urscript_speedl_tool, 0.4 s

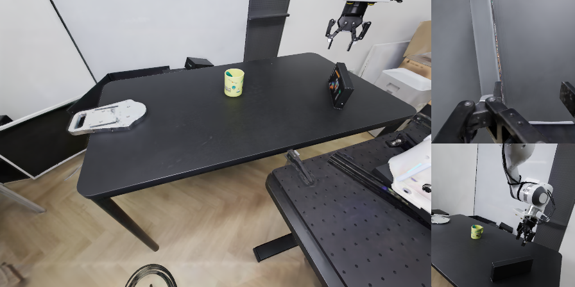R 512 283 796, -10 96 -25, -91 1 41, 68. Camera 457, -1 73 68, 100 2 0

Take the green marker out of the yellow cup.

speedl(in_tool([0.063, 0.097, 0.015, -0.04, -0.06, 0.17]), a=5)
rq_move(57)
